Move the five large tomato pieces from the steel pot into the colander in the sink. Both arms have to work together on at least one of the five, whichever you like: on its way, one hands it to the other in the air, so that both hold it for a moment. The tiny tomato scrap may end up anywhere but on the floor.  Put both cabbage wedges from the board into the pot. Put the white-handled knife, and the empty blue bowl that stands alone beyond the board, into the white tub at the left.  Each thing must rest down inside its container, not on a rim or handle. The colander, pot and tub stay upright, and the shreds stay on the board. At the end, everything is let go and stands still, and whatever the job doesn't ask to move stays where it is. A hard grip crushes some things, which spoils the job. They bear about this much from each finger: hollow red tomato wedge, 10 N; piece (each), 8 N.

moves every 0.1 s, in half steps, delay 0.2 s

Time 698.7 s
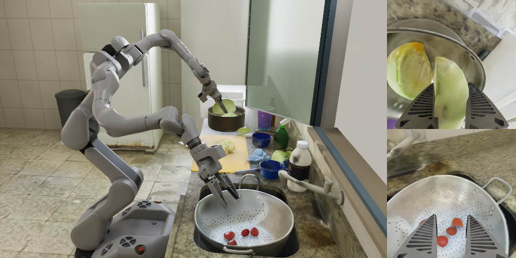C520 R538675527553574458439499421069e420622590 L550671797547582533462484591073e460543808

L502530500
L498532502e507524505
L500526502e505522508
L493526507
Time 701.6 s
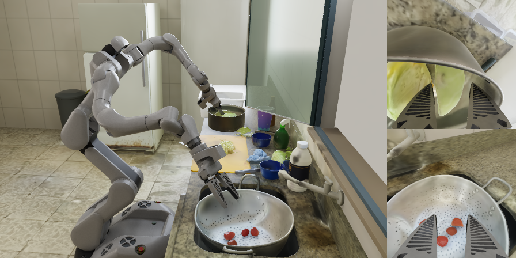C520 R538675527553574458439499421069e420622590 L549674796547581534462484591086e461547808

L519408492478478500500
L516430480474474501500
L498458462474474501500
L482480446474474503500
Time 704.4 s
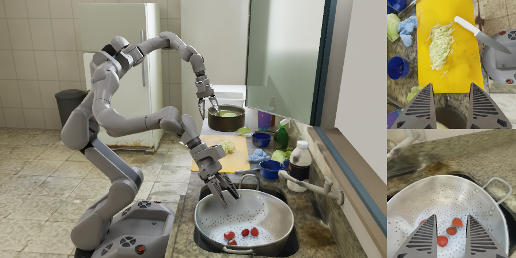C520 R538675527553574458439499421069e420622590 L524658726525593473404528509086e457545811

L460522446477478508500
L464522461483484508500
L462522464485484508500
L459516448479478508500
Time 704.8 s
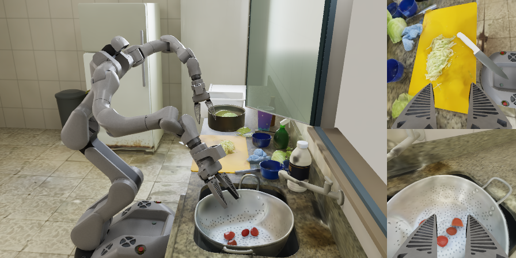C520 R538675527553574458439499421069e420622590 L519661717525590464403524493086e458550813

L464518461485484508500
L464518459485484508500
L458512444479478508500
L461512456485484508500e503532508
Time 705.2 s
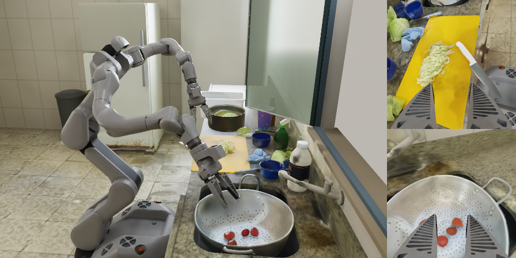C520 R538675527553574458439499421069e420622590 L514663709526587457404519480086e458554814

L462510458485484508500e505534506
L449520451481478510500
L460514458485482508500
L462510460487482507500
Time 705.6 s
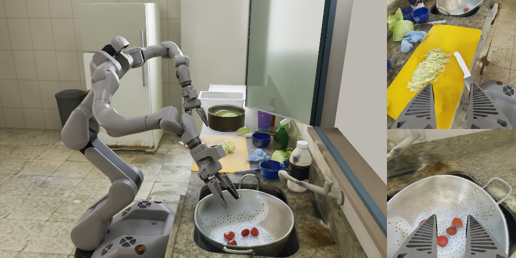C520 R538675527553574458439499421069e420622590 L507664699530582451408512464086e459559814

L461508456487480507500
L459510454487482507500
L473508471490490505500
L486514479494492505500
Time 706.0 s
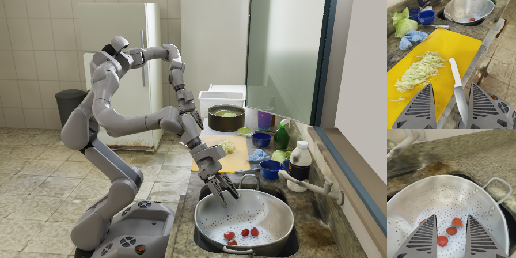C520 R538675527553574458439499421069e420622590 L502665692534579448413505451086e462563813

L496520482496490502500
L496522480496490502500
L494520482496492504500
L497516486496494504500
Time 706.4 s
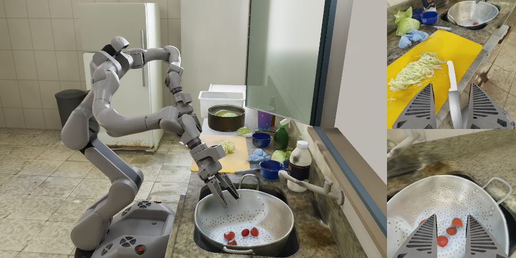C520 R538675527553574458439499421069e420622590 L502668688537577448416503445086e465566811

L497514490498494502500
L497512492498494502500
L495512490
L497514492498496502500
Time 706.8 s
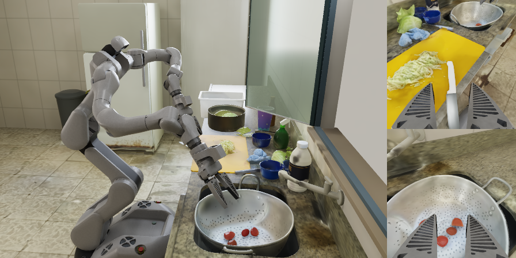C520 R538675527553574458439499421069e420622590 L502670686538577448419502442086e467568808

L499512494498494502500
L498508496
L496504498
L496502498
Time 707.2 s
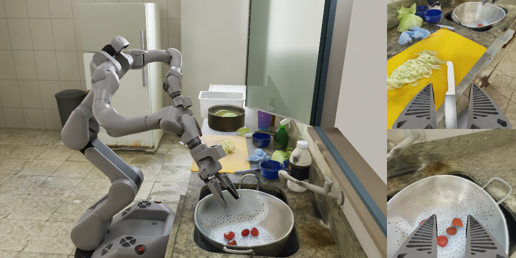C520 R538675527553574458439499421069e420622590 L502671685539576449420501440086e469570807

L496502498
hold
hold
hold
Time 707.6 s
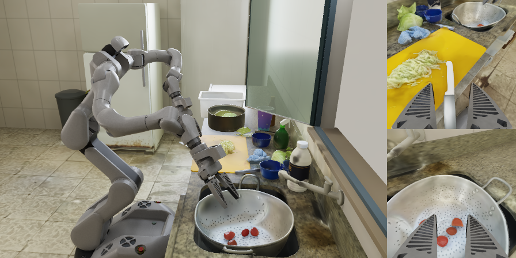C520 R538675527553574458439499421069e420622590 L502672685539577449420500440086e471570805

L511512489507498505460
L526524475513496511460
L533528467511498505467
L525532469506500501494
L514532476
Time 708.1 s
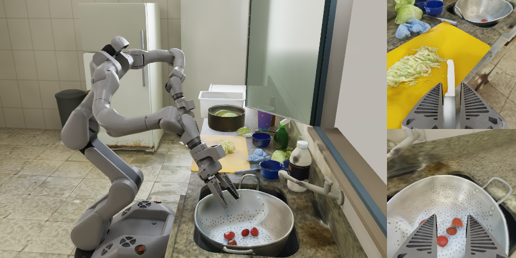C520 R538675527553574458439499421069e420622590 L506676682536581454422500437039e474569799

L509520485
L505516487
L507516487
L507516487
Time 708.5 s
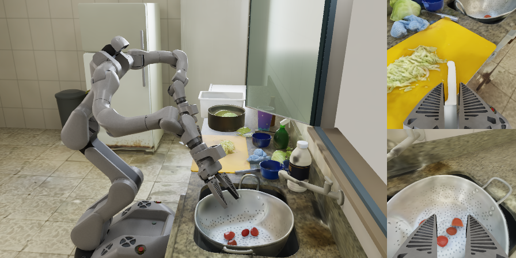C520 R538675527553574458439499421069e420622590 L508681679536582456422500437035e478571793

L505512489
L503510492
L503510492
L503510492e507498485
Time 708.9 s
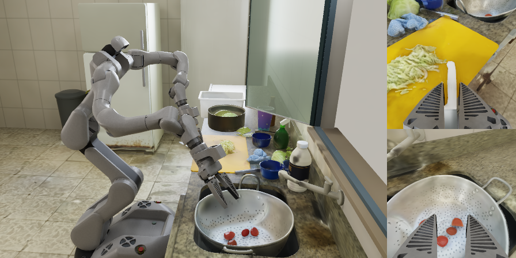C520 R538675527553574458439499421069e420622590 L509684677536582456422500437035e480573791

L505508491e507496485
L509500489
L505498493
L502498496
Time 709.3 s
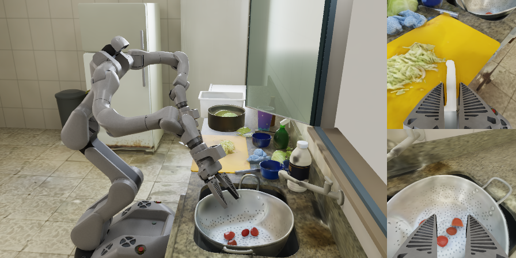C520 R538675527553574458439499421069e420622590 L510686676536582456422500437035e480573789

hold
hold
hold
hold
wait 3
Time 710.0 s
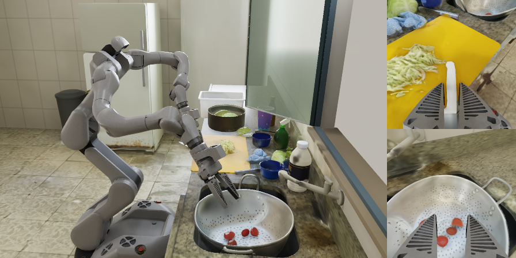C520 R538675527553574458439499421069e420622590 L510686676536582455422500438035e480573789

L500498500500500500494
L500500500500500500494
L500500500500500500488
L500500500500500500488
L500500500500500500488
L500500500500500500494
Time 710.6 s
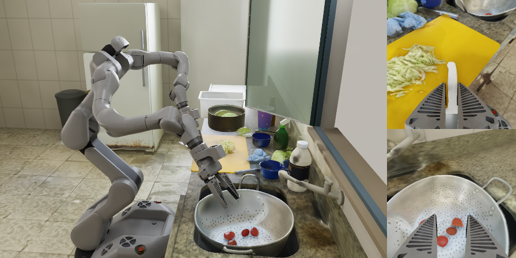C520 R538675527553574458439499421069e420622590 L510686676536582455422500438026e480573789

L500500500500500500494
L502476500500500500494
L502452498500500500504
L509426509
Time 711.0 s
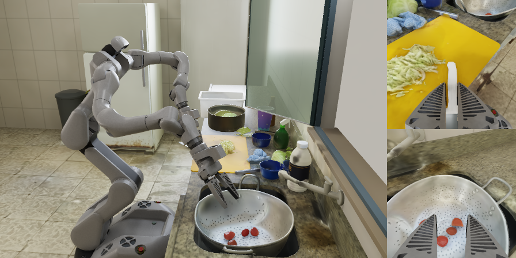C520 R538675527553574458439499421069e420622590 L510684676536582455422500437026e480571790

L516412522502498500500
L530428541502494500500
L540452552504494500500
L540468560504494502500
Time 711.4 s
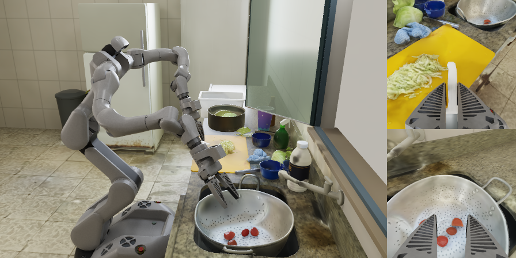C520 R538675527553574458439499421069e420622590 L513670679536582456423500436026e477563793

L533476543
L531480547502492500500
L534482555502492502500
L541478564502490502500
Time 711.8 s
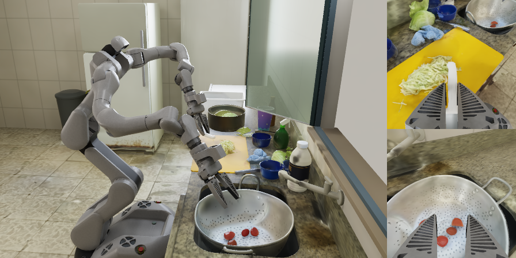C520 R538675527553574458439499421069e420622590 L520665688537583459425500433026e473559799

L531484549502492502500e479502528
L529484549502494502500e481504526
L528494561504492504500
L537488569504490502500
